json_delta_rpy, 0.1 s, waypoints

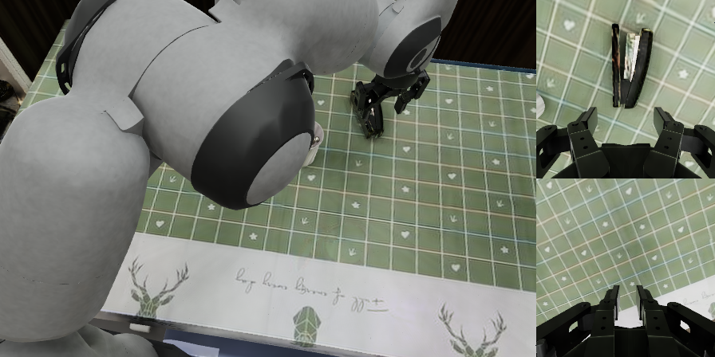R 447 -401 269, 0 -1 -100, -35 -94 1, 19. L 577 -119 88, -1 1 -100, 43 -90 -1, 63. Camera 6 -5 812, 45 10 -89, 20 -98 0

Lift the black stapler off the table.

{"right": {"position": {"x": -0.4, "y": 0.7, "z": 0.9}, "rotation": {"roll": 0.4, "pitch": 0.0, "yaw": 0.0}}, "left": {"position": {"x": -8.3, "y": -2.4, "z": -39.6}, "rotation": {"roll": -0.6, "pitch": -0.6, "yaw": -0.3}, "grip": 0.73}}
